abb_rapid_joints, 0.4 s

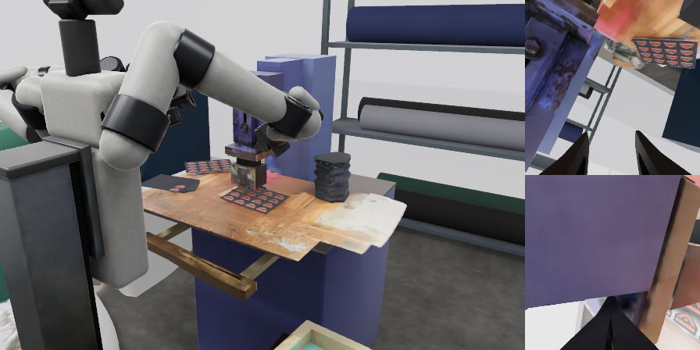R joints -54 26 -47 -66 110 53 -6, 551 5 175, 21 84 -50, 18 -53 -82, 0. L joints 58 107 110 -147 -9 3 -67, 421 162 300, 79 2 -61, -34 85 -41, 34. Camera -492 -701 534, 79 52 -34, 55 -83 0
T_ROB_R: MoveAbsJ [-53.7,26.0,-47.0,-66.5,110.4,52.7,-6.3], vmax, fine, tool0;
T_ROB_R: g_MoveTo 0.0;
T_ROB_L: MoveAbsJ [58.4,107.1,109.8,-147.4,-8.8,3.4,-67.0], vmax, fine, tool0;
T_ROB_L: g_MoveTo 34.5;

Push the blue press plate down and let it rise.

T_ROB_R: MoveAbsJ [-53.6,25.9,-47.3,-66.1,109.9,53.1,-6.2], vmax, fine, tool0;
T_ROB_L: MoveAbsJ [53.5,121.8,94.8,-145.0,-14.9,16.7,-61.5], vmax, fine, tool0;
T_ROB_L: g_MoveTo 13.4;
